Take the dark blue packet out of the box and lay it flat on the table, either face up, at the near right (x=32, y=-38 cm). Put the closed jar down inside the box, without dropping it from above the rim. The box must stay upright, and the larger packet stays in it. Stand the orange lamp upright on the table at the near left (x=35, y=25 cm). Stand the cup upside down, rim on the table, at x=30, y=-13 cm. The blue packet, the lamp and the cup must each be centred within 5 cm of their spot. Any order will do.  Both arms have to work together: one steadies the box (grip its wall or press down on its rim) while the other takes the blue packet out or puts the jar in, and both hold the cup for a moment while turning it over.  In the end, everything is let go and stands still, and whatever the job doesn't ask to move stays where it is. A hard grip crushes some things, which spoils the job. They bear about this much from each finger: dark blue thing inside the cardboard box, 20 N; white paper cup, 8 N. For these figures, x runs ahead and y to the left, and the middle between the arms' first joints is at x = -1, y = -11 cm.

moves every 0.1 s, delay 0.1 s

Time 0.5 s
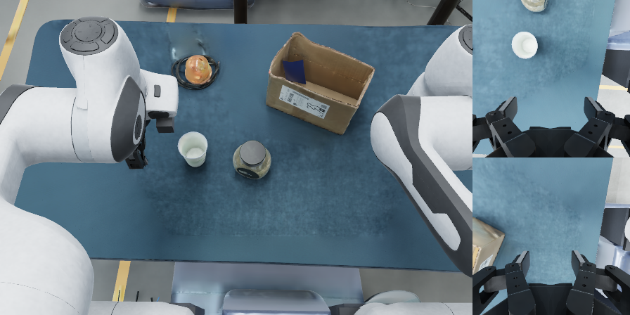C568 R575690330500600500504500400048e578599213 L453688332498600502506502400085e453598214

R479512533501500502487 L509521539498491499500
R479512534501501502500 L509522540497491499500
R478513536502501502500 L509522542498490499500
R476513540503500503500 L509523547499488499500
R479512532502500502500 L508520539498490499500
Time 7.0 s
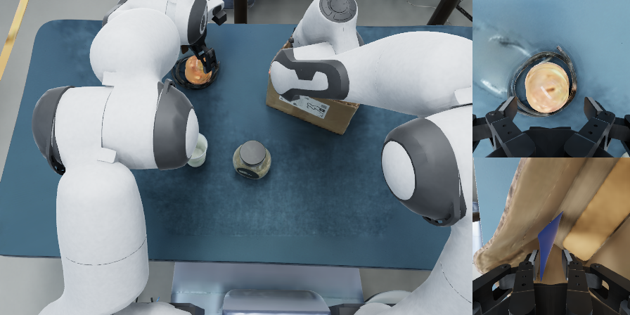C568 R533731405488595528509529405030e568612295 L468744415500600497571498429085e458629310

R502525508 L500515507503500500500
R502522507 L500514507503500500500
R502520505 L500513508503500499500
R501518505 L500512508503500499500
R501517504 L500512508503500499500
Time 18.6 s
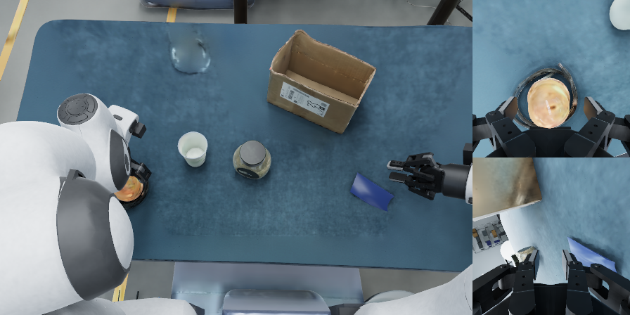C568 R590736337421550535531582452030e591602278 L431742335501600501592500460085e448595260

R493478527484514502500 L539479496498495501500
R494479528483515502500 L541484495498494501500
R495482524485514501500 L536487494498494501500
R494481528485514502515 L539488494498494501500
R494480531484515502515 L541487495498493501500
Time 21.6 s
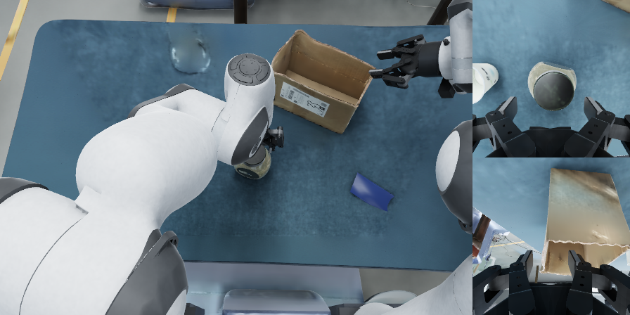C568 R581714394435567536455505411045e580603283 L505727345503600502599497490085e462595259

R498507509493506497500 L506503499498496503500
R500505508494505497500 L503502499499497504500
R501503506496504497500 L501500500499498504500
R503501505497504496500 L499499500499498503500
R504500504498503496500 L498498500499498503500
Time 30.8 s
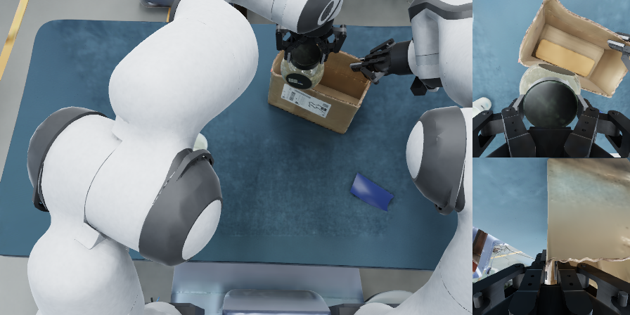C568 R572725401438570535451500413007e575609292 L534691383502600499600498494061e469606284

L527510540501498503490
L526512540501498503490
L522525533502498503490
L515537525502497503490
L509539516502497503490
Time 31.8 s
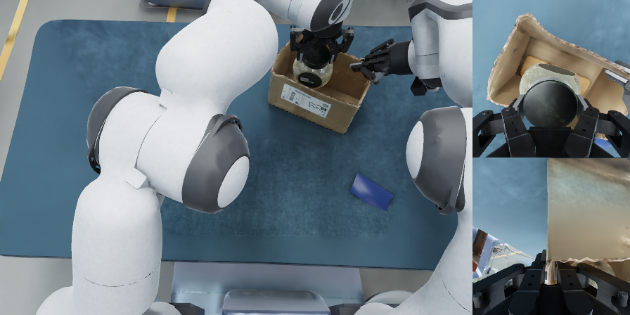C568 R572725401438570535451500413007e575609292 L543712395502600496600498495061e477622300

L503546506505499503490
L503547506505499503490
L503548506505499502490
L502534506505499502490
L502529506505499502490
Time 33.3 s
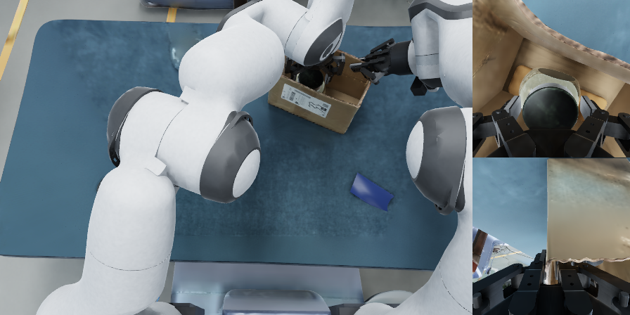C568 R572725400438570534451500413014e575609292 L544736397501600499600499496076e480629305

R500496504501500500526 L495454499501501501509
R500495505501500500517 L490447496499502501509
R500495505501500500508 L487444492498502502506
R500495505 L488456491497503501500
R505487502 L478470484497507501500
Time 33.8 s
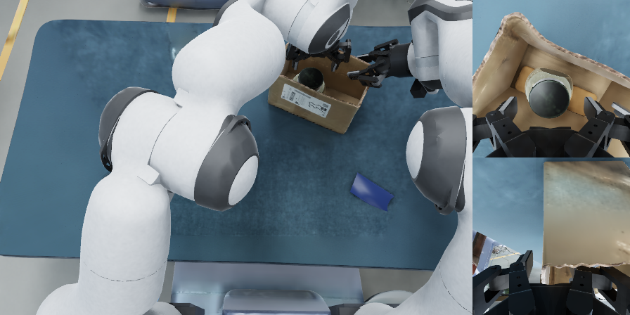C568 R572726400438571534451499413045e576609292 L544722398500600503600500496085e479624301

R510480498 L467483476496512500500
R515474493 L456492469496515500500
R514478491 L462494471496512499500
R512478486497501502540 L462493468497513498500
R508479482494502505540 L462493465498514498500
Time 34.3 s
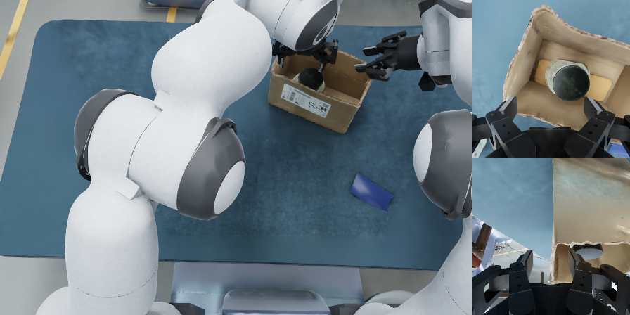C568 R575719401438570536451501413047e577607289 L533717394498600502599503484085e474617296

R507478478492503507537 L460493462498516498500
R506482480493503506528 L467493466498513497500
R502485481493504507519 L465494466498514497500
R497489481491504508510 L463494465498515497500
R494491480490505510500 L460496463498517497500
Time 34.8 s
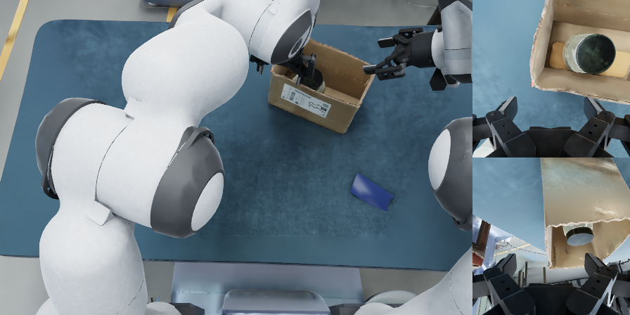C568 R577711397434566535448492415085e579604285 L521717386498600501595502469085e468609288

R495494483491504508500 L467496468499513498500
R496493483491504509500 L466497467499514498500
R496492483491505510500 L465499466499515498500
R495490482490505511500 L462501464499516497500
R496492485492505509500 L469500469499513497500
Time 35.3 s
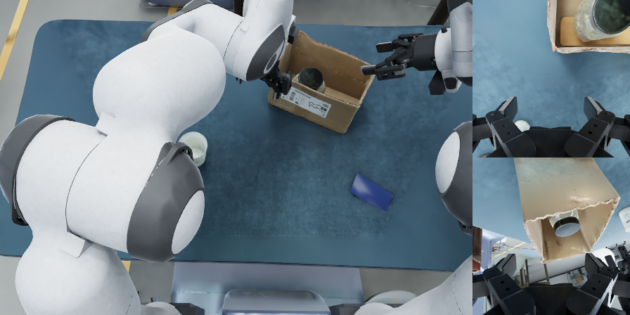C568 R574708393428562531446477419085e580603283 L508718378498600500588502453085e464603280

R495491485492505509500 L467501469499513498500
R494490486491506510500 L466503468500515498500
R493489485490507512500 L463505466500516498500
R495491487492506510500 L469504471500513498500
R495490487492506510500 L466504471500513498500
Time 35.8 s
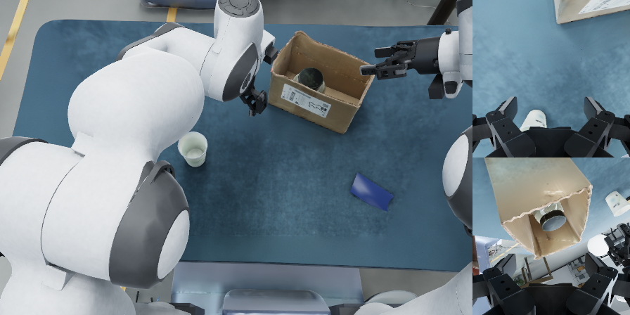C568 R572705389423556529445463425085e581602281 L495721370498600500579501439085e460599273

R494490487492506511500 L465504471500514498500
R493488486491507512500 L461506469500516498500
R495490488493506510500 L467504473500513498500
R495490487492506510500 L466505472500513498500
R495490487492507511500 L467505473500514498500
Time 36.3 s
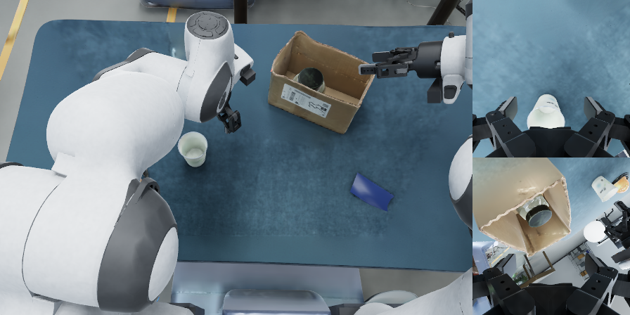C568 R569702386418550529446450432085e582601279 L483724362499600500569501427085e458597267

R494490487492507511500 L467506473500514498500
R495491488492506510500 L469506475500513499500
R497493490494505507500 L478502481500509499500
R497492490494505507500 L485505485500508499500
R496492490494505508500 L490507488500508498500
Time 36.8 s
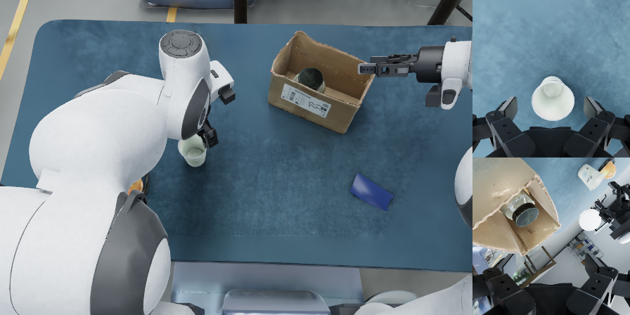C568 R567700383415544529448439440085e583600277 L473728355499600499558500419085e457595262

R496491489494505509500 L492509490500508498500
R497492490494505508500 L492510491500507498500
R498493491494505507500 L493510492500506498500
R498495492495504506500 L494508494500505498500
R497494492495504506500 L496506496500503498500
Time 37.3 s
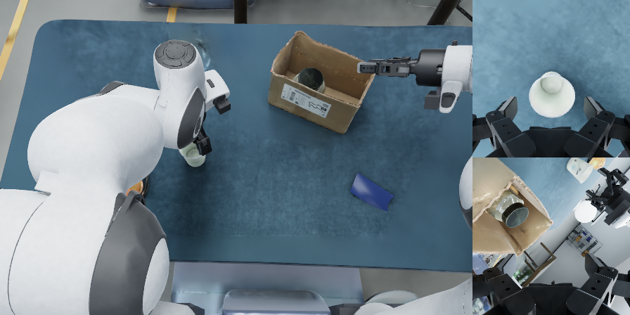C568 R566697381413539530451432446085e583599275 L471731353499600500552501414085e456595262

R497494491495505507500 L497504497
R497493490494505508500 L497503498
R498494491495504506500 L498502498
R500496493497503504500 L498502498
R500497495498503503500 L498502498
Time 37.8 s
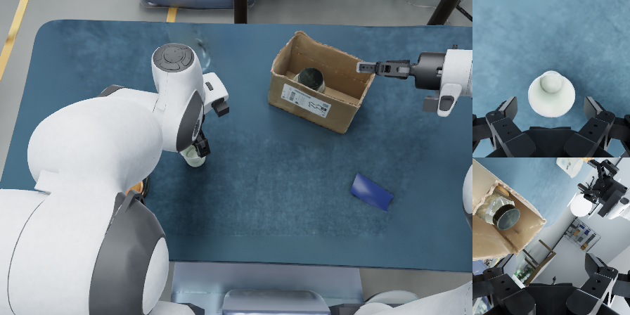C568 R564696379412535531454426451085e583599274 L470731352499600500551501414085e456595262

R501498496499502502500 L499501498
R501499496
R501499497
R501499497 L502500500
R500499498 L502500500
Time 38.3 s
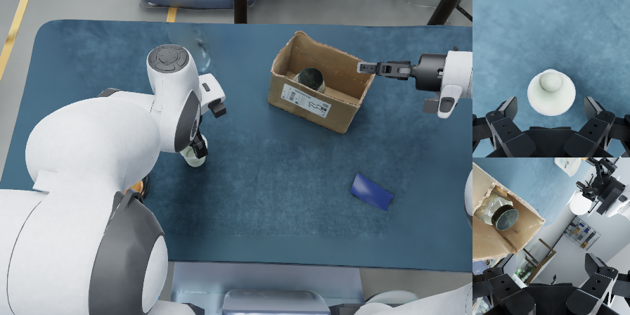C568 R565695379411534532454425452085e584598273 L470732352500600500550500413085e456595262

hold
hold
hold
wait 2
L500511500
L500521499
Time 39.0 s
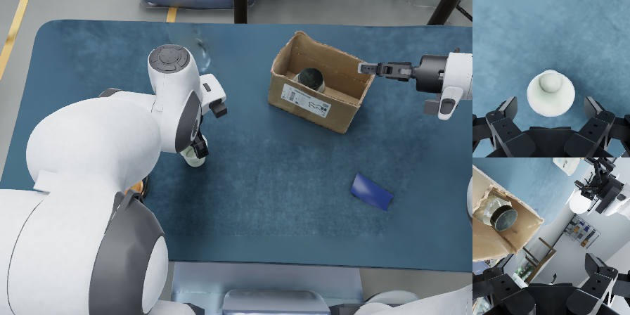C568 R565695378411533532454425452085e584598272 L470732352500600500550500413085e456595263

L500522499
L499525499
L499524501
L498521502
L498516502
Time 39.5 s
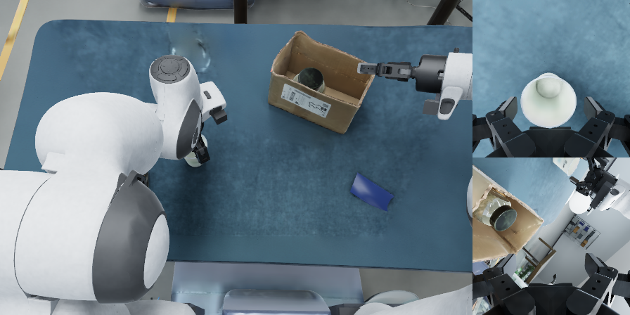C568 R564695378411533532455425452085e584598272 L470739351502600500550499413085e456597268

L497514502
L497511502
L497511502
L497511502
L496511502
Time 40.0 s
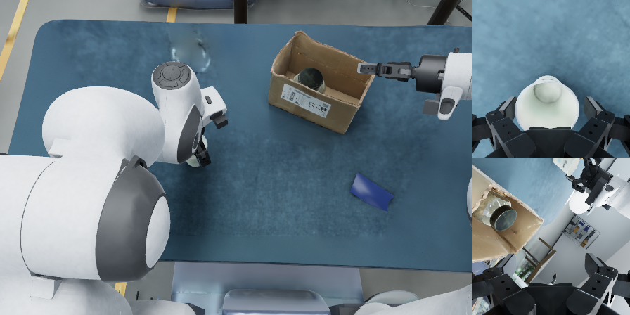C568 R564695378411533532455425452085e584598272 L471744351502600500550499413085e455598272

L496511502
L496508503
L496505503
L495503503
L495501504
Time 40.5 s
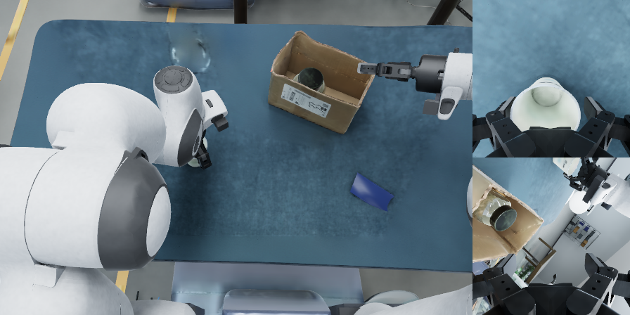C568 R564695378411533532455425452085e584598272 L471747351502600500550499413085e455599274

L495501504
L496501503
L498501503
L501500502
L502500502
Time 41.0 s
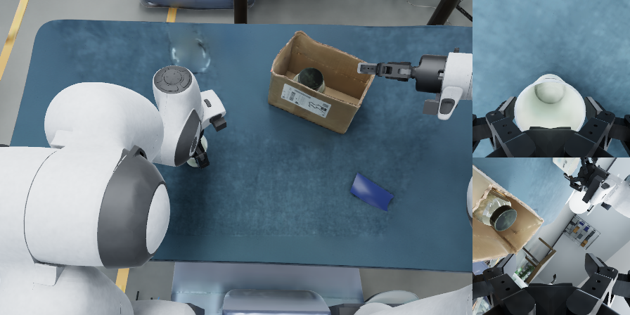C568 R564695378411533532455425452085e584598272 L469747351500600500550500413085e455599275

L503500501
L502500500
hold
hold
hold
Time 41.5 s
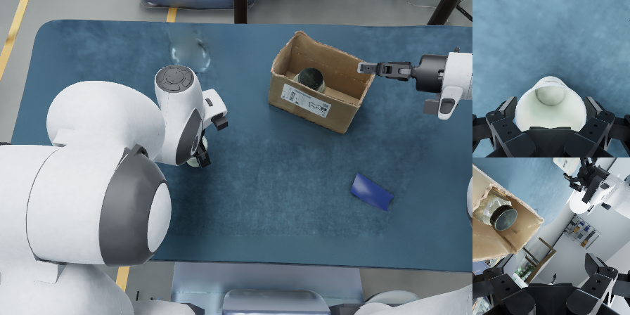C568 R565695378411533532454425452085e584598272 L470747352500600500550500413085e455600275

hold
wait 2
L500500499499501500481
L500500499499501500481
L500500499499501500485
L500500499499501500494
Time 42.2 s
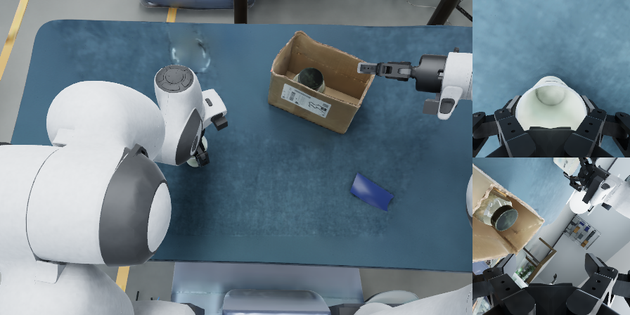C568 R565695378411533532454425452085e584598272 L470747352500600500550500413069e455600275

hold
hold
hold
hold
hold
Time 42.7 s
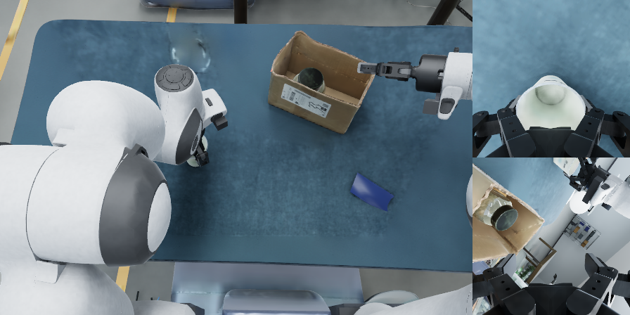C568 R565695378411533532454425452085e584598272 L470747352500600500550500413066e455600275

hold
hold
L500488500
L500477500
L500464500
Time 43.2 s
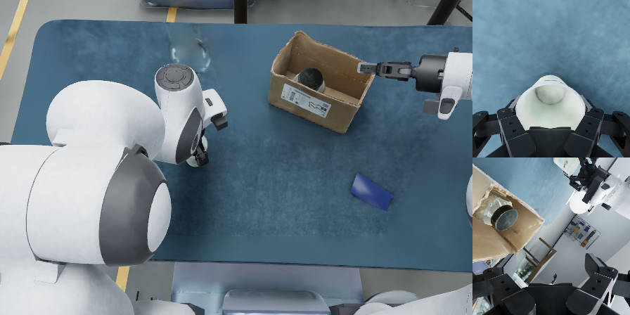C568 R565695378411533532454425452085e584598272 L470747352500600499549499413066e455599274

L501453500
L502452499
L502455497
L501468496
L501481495
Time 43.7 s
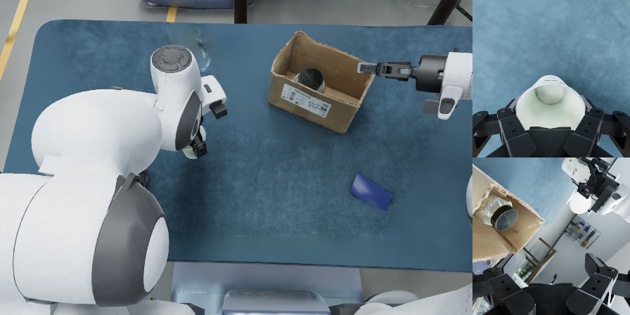C568 R565695378411533532454425452085e584598272 L469734353500600498549499413066e456596266

L502490495
L502496495
L502497495
L502497495
L501497496
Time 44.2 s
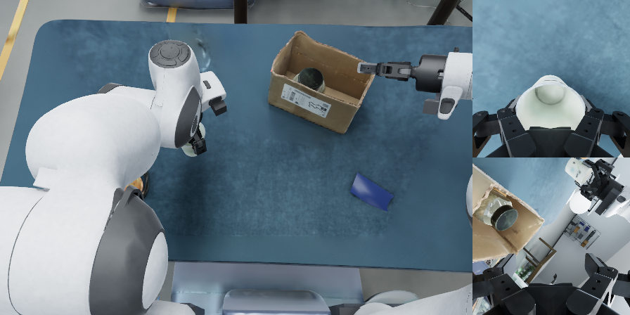C568 R565695378411533532454425452085e584598272 L470731353500600499549499413066e456595263

L500497496
L499497498
L498498499
L498499500
hold
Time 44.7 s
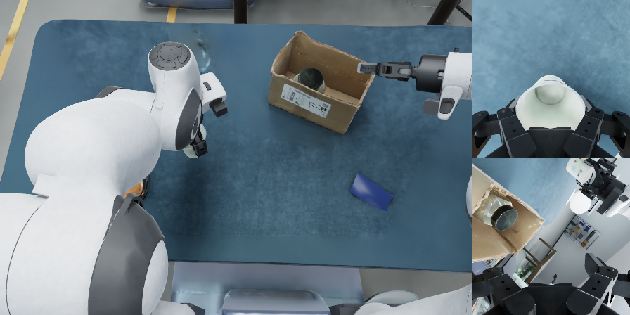C568 R565695378411533532454425452085e584598272 L470730351500600499549499413066e456595261

hold
L500501502
L501501502
L501501502
L501501502
L501501502
L500501502
R493499497498501502500 L504495502504499495500
R487498494496503505500 L507489503507499490500
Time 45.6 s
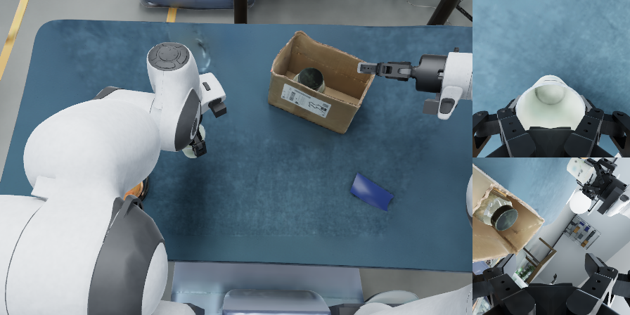C568 R565695378411533532454425452085e584598272 L470730351501600499549499413066e456595260

R480498490494504507500 L510482502510500484500
R476498486493504508500 L510476500512500481500
R472496483492505510500 L509472498514500479500
R470493481492506510500 L510470497515501479500
R469491480492506511500 L511470497515501479500
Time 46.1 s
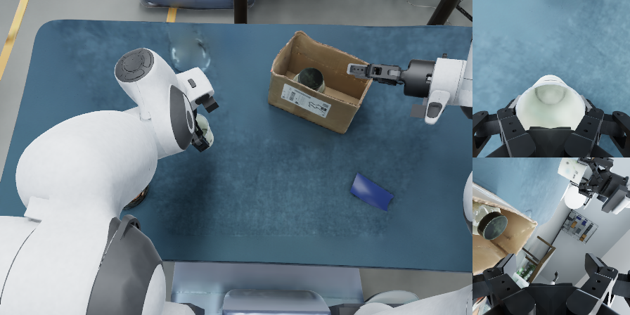C568 R558696377410528533459418459085e583598272 L474724354524596511551498414066e456594255

R469491479492506511500 L513470497515501479500
R470491479491507511500 L514470497514501479500
R470491479491507510500 L516470497514501478500
R470492478491507510500 L518469496513502477500
R470491478491507510500 L519468496513502476500
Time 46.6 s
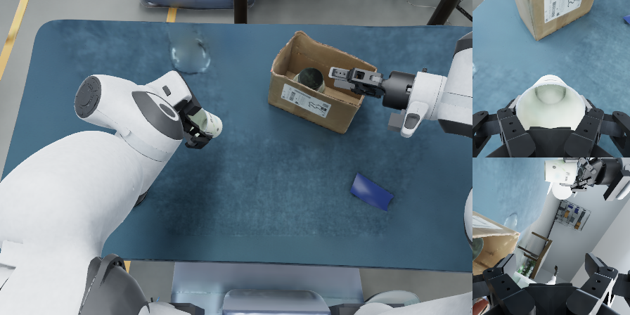C568 R546694372409519537469410470085e582597268 L478715355548583529551501414066e454593246

R471492478491507510500 L520468496513502475500
R471492479491507510500 L521469497513502475500
R471492479491506510500 L522470497514503475500
R471492479491506510500 L523470498514503475500
R471492479491506510500 L524471498514502475500
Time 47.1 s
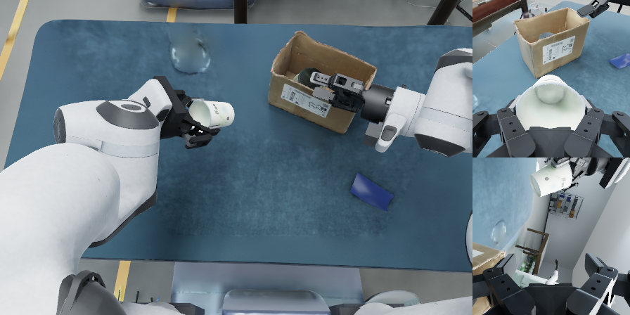C568 R535693366410511541480404482085e580595264 L483705355569560541551501414066e451593241

R472492479491506510500 L524472498514502475500
R472493479491506510500 L525474498514502475500
R475493480492506509500 L524477499513502476500
R482494483493505507500 L518484500509502482500
R486494486495504505500 L516488501507502484500
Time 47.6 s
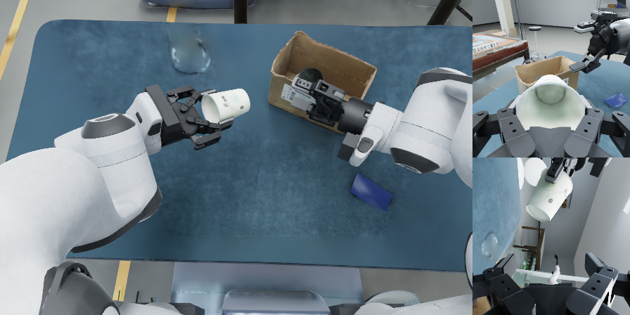C568 R525692361411504546491401492085e579594260 L491695355582529549551501414066e449593242

R490494488495503504500 L515490501507502486500
R491494490496503504500 L515490501506501486500
R492494490496503503500 L513492500506501488500
R494495491497502502500 L510495500504502491500
R494495491497502502500 L509495499504502491500
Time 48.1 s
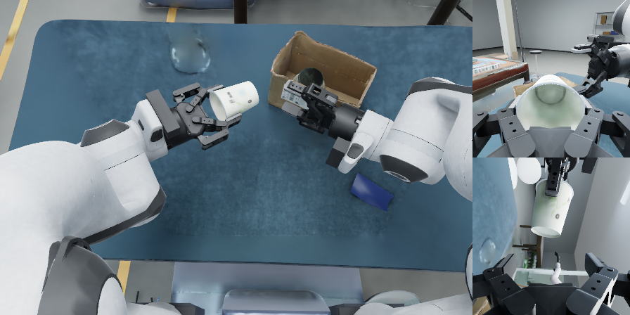C568 R521692359413502548496400497085e578594258 L495691356585513551551501414066e449593247

R493495491497502502500 L509494500504502491500
R492495490497502503500 L510493500504501490500
R492495490497502503500 L510495500503501491500
R494495491498502502500 L508497499502502494500
R497495493 L506499498501502496500
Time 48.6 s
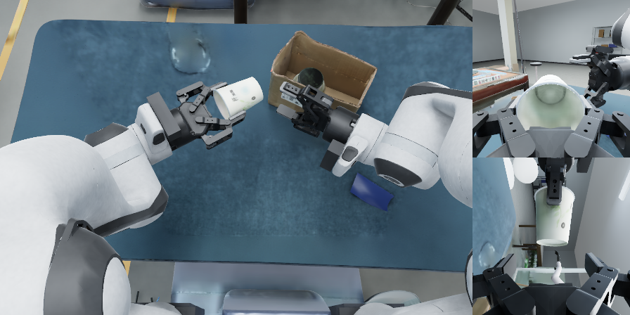C568 R518691358413501550499400500085e578594257 L497689356586503551551501414066e449593250

R499495494 L504499499500502497500
R500495494 L504498499500501497500
R500496494 L504498499500502497500
R499496494 L504499499
R499497496 L503500499
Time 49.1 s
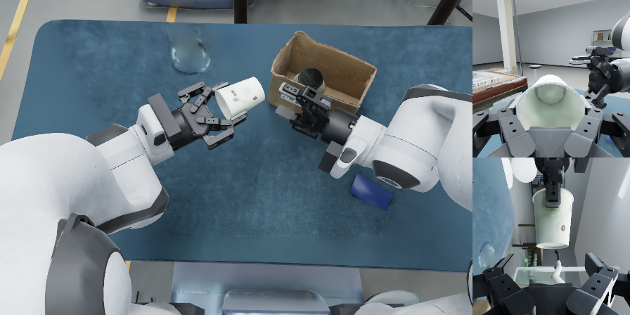C568 R518691357414500551500400500085e578594256 L498689356586501550550501414066e449593252

R499498497
hold
hold
R500502501
R500502502
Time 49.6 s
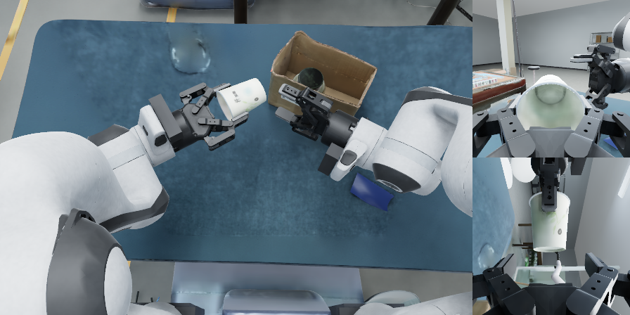C568 R518690356414500551500400501085e579593254 L498689356587500550550500413066e449593253

R500502502
R500502502
R500502502
R500502502
R500502502
R488501510
R477501517
R476501517
R473502518
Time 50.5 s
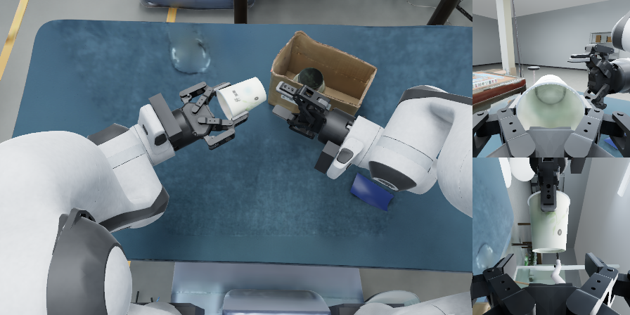C568 R515689357414500552501400501085e578593255 L498689356587500550550500413066e449593253

R475503518
R478503518
R483503516
R486503514
R488503513
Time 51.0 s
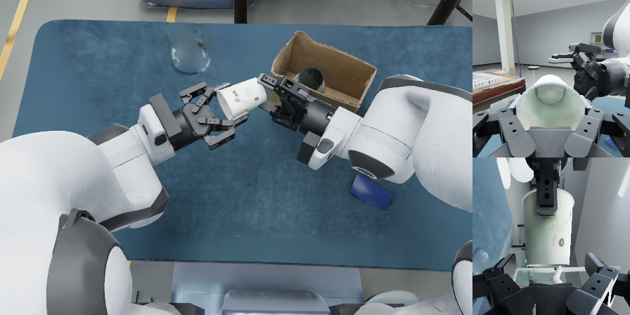C568 R507689361414500551501400501085e575594259 L498689356587500549549500413066e449593253

R489503512
R490503511
R490502510
R491502510
R491502509
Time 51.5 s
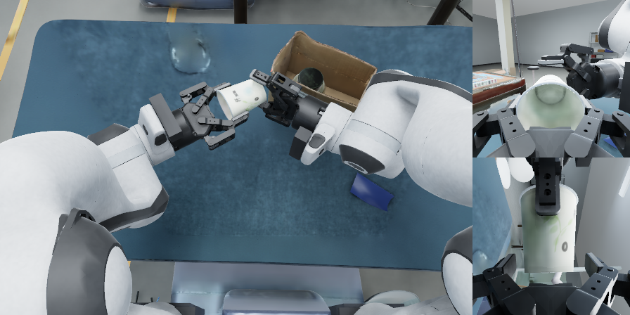C568 R503690364414500551501400502085e573595262 L498689356587500549549500413066e449593253

R494502508
R496502507
R498502506
R499502505
R499502505
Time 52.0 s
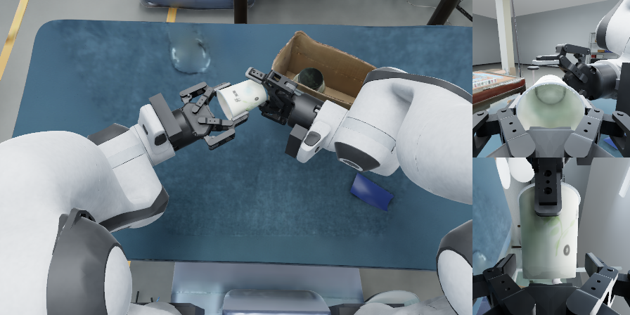C568 R501690365414500551501400502085e572595263 L498689356587500549549500413066e449593253

R499501505
R499501504
R500501503
hold
hold
hold
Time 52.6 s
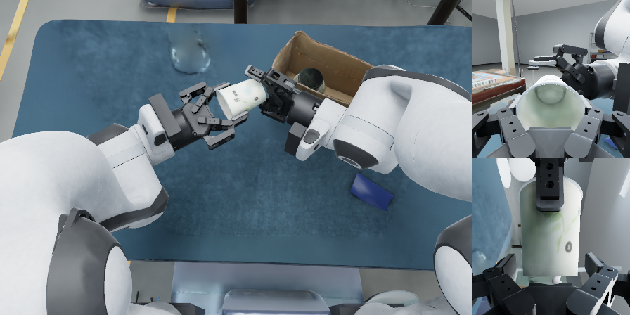C568 R501690366414501551500400501085e572595264 L498689356587500549549500413066e449593253

hold
hold
hold
R501499499500500500465
R501499499500500500465
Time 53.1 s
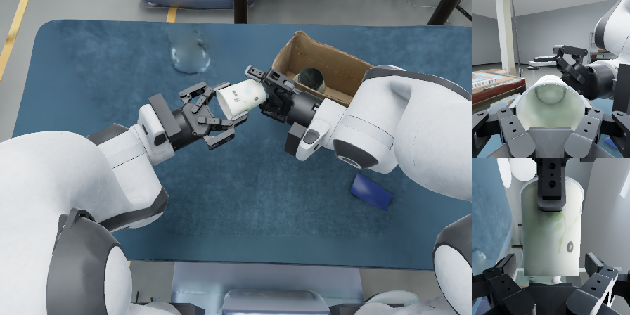C568 R501690366414501551500400501083e572596264 L498689356587500549549500413066e449593253

R501499499500500500469
R501499499500500500478
R501499499500500500488
R501499499
R501499499
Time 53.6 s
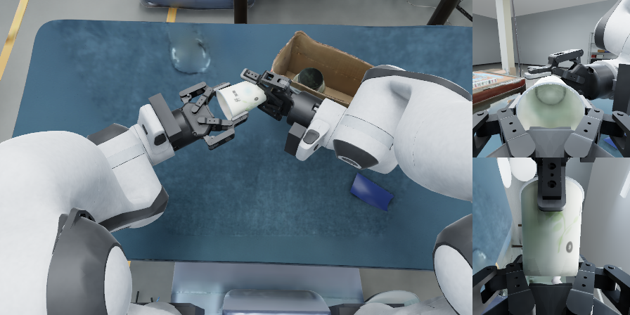C568 R501690366414501551500400501050e572595264 L498689356587500549549500413066e449593253

R501499499
R501499499
R501499499
R500499499
R500499499
R501499499
R500499499
R500499499
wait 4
L500500500500499500519
L500500500500499500519
L500500500500499500516
L499499500501499499507
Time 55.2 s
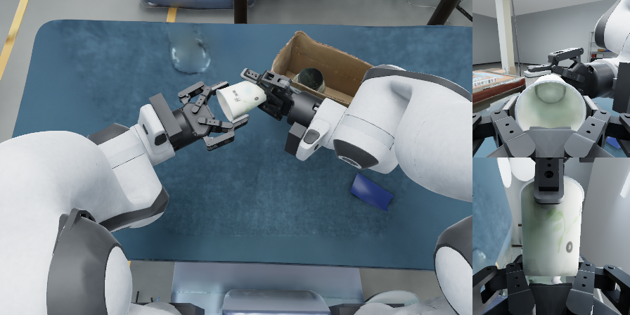C568 R501690366414501551500400501050e572595264 L498689356587501549549500413082e449593253

L487499493
L474499486
L462497480
L454493475
L459489476
